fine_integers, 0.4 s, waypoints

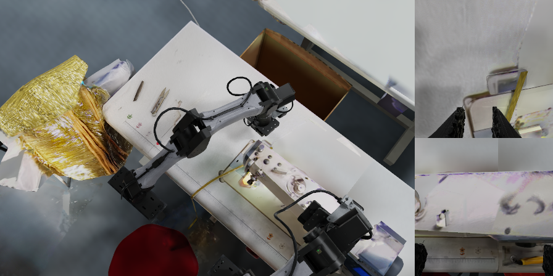R 270 -275 307, 47 -1 -88, -2 -100 0, 94. L 436 40 62, -5 -16 -99, -13 -98 17, 24. Camera -8 -98 1341, 23 20 -95, 65 -76 0
27022,-27518,30684,30408,-248,7588,9400,43620,4021,6193,29695,-2024,-590,2417

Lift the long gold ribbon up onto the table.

27021,-27517,30686,30408,-249,7589,9400,42129,1864,4889,29551,-1805,-1864,2364
